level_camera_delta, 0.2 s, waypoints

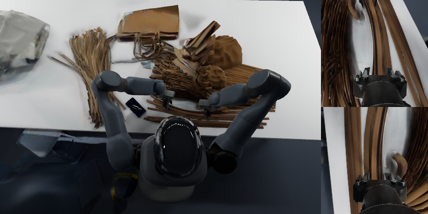R 321 1201 356, -1 100 1, 10 -1 100, 51. L 57 1199 413, 29 95 -11, -34 -1 -94, 51. Camera 1215, -2 95 33, 100 2 0

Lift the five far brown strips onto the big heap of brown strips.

R500500500500500500499 L500502500500500500500
